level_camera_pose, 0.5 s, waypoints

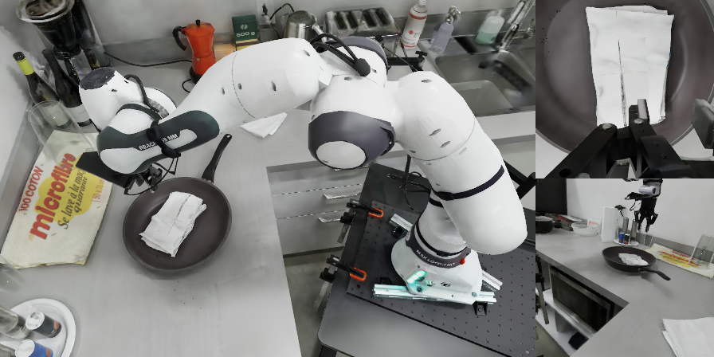R -316 773 544, 1 100 0, -89 1 46, 40. Camera 976, 0 81 59, 100 0 0
R421693386501600500411501546040

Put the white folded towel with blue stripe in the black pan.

done
